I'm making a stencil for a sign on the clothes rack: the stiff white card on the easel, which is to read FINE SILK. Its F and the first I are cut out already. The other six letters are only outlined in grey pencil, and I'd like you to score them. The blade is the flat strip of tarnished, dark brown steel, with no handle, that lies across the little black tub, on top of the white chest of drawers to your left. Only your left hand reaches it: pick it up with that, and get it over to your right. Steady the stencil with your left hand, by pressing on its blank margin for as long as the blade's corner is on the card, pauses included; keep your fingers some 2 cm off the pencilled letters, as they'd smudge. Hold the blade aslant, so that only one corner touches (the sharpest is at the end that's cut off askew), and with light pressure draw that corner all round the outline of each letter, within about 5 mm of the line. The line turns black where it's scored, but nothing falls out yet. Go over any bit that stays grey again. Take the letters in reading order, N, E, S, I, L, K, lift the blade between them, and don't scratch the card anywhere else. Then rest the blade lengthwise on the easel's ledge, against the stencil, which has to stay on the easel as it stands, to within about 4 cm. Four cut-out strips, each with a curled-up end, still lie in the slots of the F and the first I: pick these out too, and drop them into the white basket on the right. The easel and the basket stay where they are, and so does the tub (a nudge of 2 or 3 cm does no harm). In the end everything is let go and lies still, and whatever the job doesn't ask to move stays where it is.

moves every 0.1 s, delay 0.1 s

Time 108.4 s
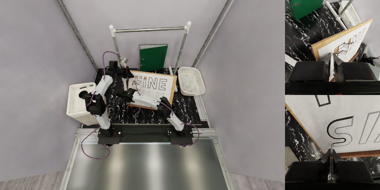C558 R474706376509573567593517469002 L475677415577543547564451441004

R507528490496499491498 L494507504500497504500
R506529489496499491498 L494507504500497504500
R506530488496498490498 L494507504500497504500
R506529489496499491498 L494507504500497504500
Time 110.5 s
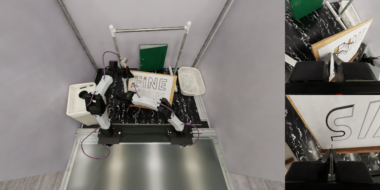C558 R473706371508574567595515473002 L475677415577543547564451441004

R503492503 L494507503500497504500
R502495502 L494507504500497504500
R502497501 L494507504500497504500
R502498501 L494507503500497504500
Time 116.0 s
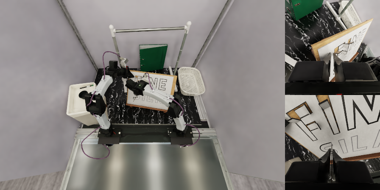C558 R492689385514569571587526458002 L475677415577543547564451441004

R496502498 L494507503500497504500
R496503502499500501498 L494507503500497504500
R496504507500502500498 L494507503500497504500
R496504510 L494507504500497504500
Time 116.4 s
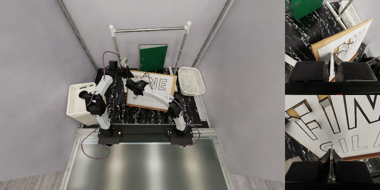C558 R492690385513570570587526458002 L475677415577543547564451441004

R496506511500503500498 L494507503500497504500
R498511511499503498498 L494507503500497504500
R499516509498503497498 L494507504500497504500
R500518508498503496498 L494507503500497504500
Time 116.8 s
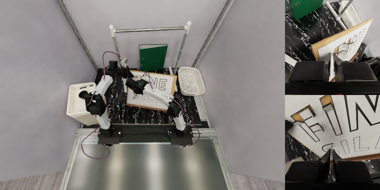C558 R491689387512570571586528458002 L475677415577543547564451441004

R502517507499503496498 L494507504500496504500
R503515508499503496498 L494507503500497504500
R503516505499503495498 L494507503500497504500
R501519501498502495498 L494507504500497504500
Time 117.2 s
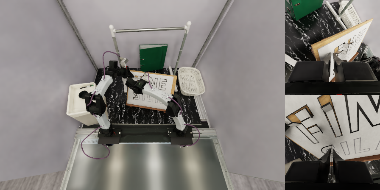C558 R492690388514570570586526456002 L475677415577543547564451441004

R500521497497501494498 L494507503500497504500
R501523495496500494498 L494507503500497504500
R500526493495500493498 L494507503500497504500
R500529490494499492498 L494507504500497504500
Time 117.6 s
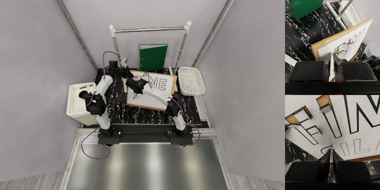C558 R492691389515570570586526456002 L475677415577543547564451441004

R500530489494499492498 L494507504500497504500
R501530490494499492498 L494507504500497504500
R501530489494499492498 L494507504500497504500
R501530489494499492498 L494507504500497504500
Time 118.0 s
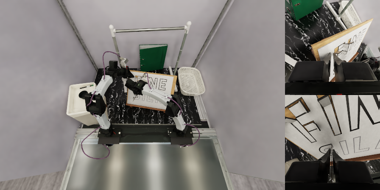C558 R492693387515571569587523457002 L475677415577543547564451441004

R501531488494499492498 L494507504500497504500
R501532487493499491498 L494507504500497504500
R501530488494499492498 L494507504500497504500
R499524493495500494498 L494507504500497504500
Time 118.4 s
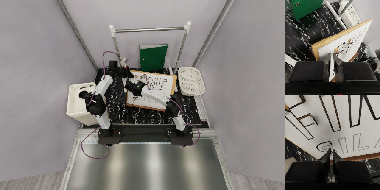C558 R491695384515572568589520458002 L475677415577543547564451441004

R497520496497500496498 L494507504500497504500
R495516499498500497498 L494507504500497504500
R492513501499500499498 L494507504500497504500
R490511503500500500498 L494507504500497504500
R489510503 L494507504500497504500
R485510504500500501498 L494507504500497504500
R481510505 L494507504500497504500
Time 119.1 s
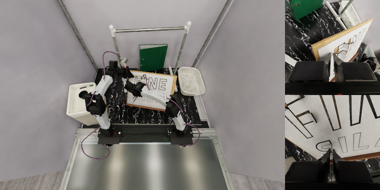C558 R491696384515572568589520459002 L475677415577543547564451441004

R479511504501499501498 L494507504500497504500
R479512503 L494507504500497504500
R481513502500499501498 L494507504500497504500
R480512503 L494507504500497504500
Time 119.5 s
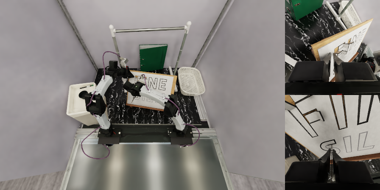C558 R487696385513572569589522460002 L475677415577543547564451441004

R480512503500499501498 L494507504500497504500
R481512503 L494507504500497504500
R482515500 L494507504500497504500
R483518498500499499498 L494507504500497504500
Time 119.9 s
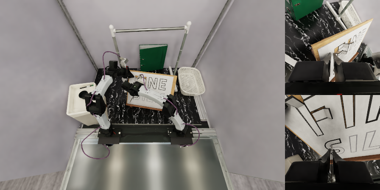C558 R483695386511571569589525461002 L475677415577543547564451441004

R484519497 L494507504500497504500
R490521496498499497498 L494507504500497504500
R495522496498500495498 L494507504500497504500
R500522496497501494498 L494507504500497504500
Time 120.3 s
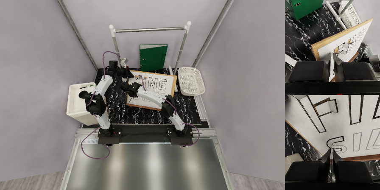C558 R480697385509571570589525463002 L475677415577543547564451441004

R503524495496501493498 L494507504500497504500
R506526494496501492498 L494507504500497504500
R506527494496501492498 L494507504500497504500
R505529492495500491498 L494507504500497504500
R505531490495500490498 L494507504500497504500
R505530491495500491498 L494507504500497504500
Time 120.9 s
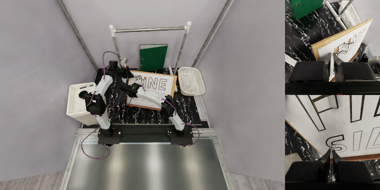C558 R480698384510572569590523463002 L475677415577543547564451441004

R506526492496500491498 L494507504500497504500
R507520495497501492498 L494507504500497504500
R509515498499502493498 L494507504500497504500
R510510500500502494498 L494507504500497504500
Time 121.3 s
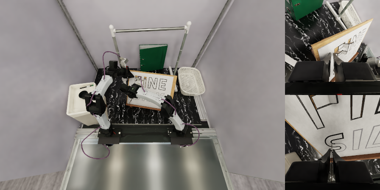C558 R480699383510572569591522464002 L475677415577543547564451441004

R510508500500502494498 L494507504500497504500
R513510498500502493498 L494507504500497504500
R516511496499502492498 L494507504500497504500
R517511496499502492498 L494507504500497504500
R517509500499503493498 L494507504500497504500
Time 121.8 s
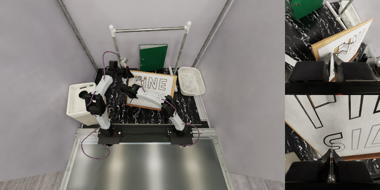C558 R481699382511572568591521464002 L475677415577543547564451441004

R517507505500504494498 L494507504500497504500
R518506508500505494498 L494507504500497504500
R518505508500505494498 L494507504500497504500
R521505507500505494498 L494507504500497504500
R525504507500505494498 L494507504500497504500
R525504507500505494498 L494507504500497504500
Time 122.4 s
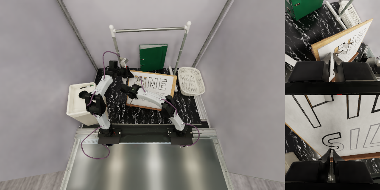C558 R482700382511573568591520464002 L475677415577543547564451441004

R526506505500505493498 L494507504500497504500
R524508503500505492498 L494507504500497504500
R525510500499504491498 L494507504500497504500
R526510500499504491498 L494507504500497504500
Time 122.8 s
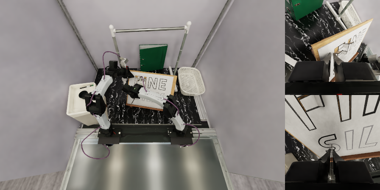C558 R485699381513573567591519462002 L475677415577543547564451441004

R524510501499504491498 L494507504500497504500
R518509500500503492498 L494507504500497504500
R512509498500502492498 L494507504500497504500
R509509495500501492498 L494507504500497504500
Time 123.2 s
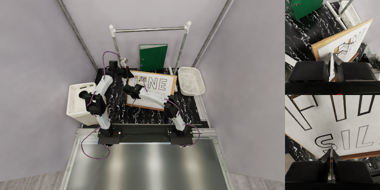C558 R487700380514574566591518462002 L475677415577543547564451441004

R508509495500501492498 L494507504500497504500
R511511494500501491498 L494507504500497504500
R513513492499500491498 L494507504500497504500
R513515491499500490498 L494507504500497504500
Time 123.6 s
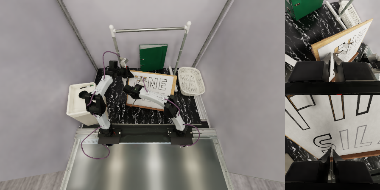C558 R488701380515574566591516462002 L475677415577543547564451441004

R514515490499500490498 L494507504500497504500
R513511494500501492498 L494507504500497504500
R511513495499501492498 L494507504500497504500
R508515497499501493498 L494507504500497504500
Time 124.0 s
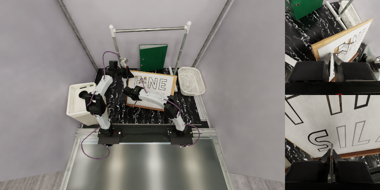C558 R490703377516575564592512463002 L475677415577543547564451441004

R506517497498501493498 L494507504500497504500
R506520496497501493498 L494507504500497504500
R506522494497500492498 L494507504500497504500
R505525491497499491498 L494507504500497504500
R504527488496499490498 L494507504500497504500
R504528487496498490498 L494507504500497504500
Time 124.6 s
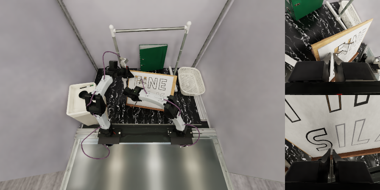C558 R490704375517575564593510464002 L475677415577543547564451441004

R504525490497499491498 L494507504500497504500
R501521494498500493498 L494507504500497504500
R498516498499500495498 L494507504500497504500
R495512501500500497498 L494507504500497504500
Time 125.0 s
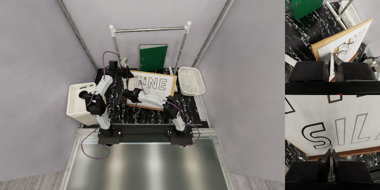C558 R490706373518575563593507465002 L475677415577543547564451441004

R492510503501500498498 L494507504500497504500
R490509504501500500498 L494507504500497504500
R490508504 L494507504500497504500
R488511502 L494507504500497504500
R486513500501499498498 L494507504500497504500
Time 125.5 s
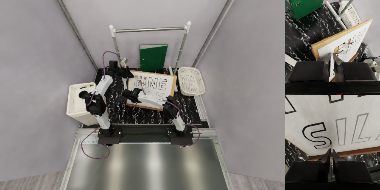C558 R489706374517575563593508465002 L475677415577543547564451441004

R484516498 L494507504500497504500
R484518496500498497498 L494507504500497504500
R487518496500498497498 L494507503500497504500
R487516498 L494507503500497504500
